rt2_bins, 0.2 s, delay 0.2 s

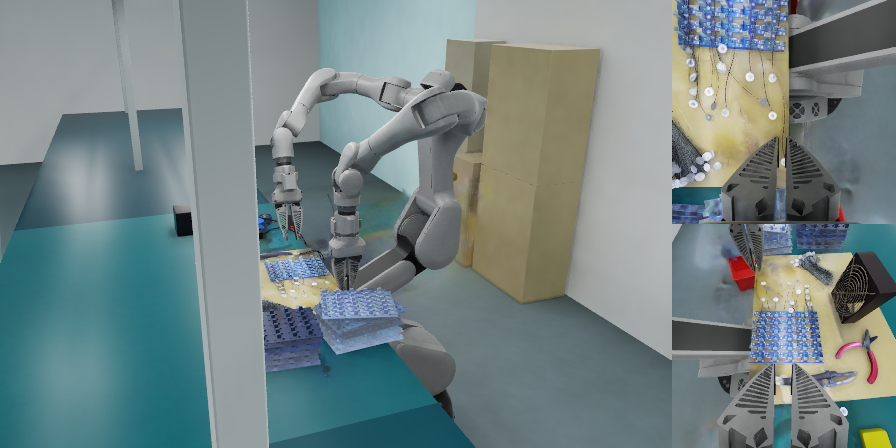R 460 -123 82, 4 42 -91, 100 -9 0, 29. L 394 219 31, 0 0 -100, -100 3 0, 12. Camera 961 1687 809, -32 -88 -34, -94 34 0

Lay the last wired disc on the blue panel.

0 128 128 128 128 128 128 191 128 128 125 128 128 128 227
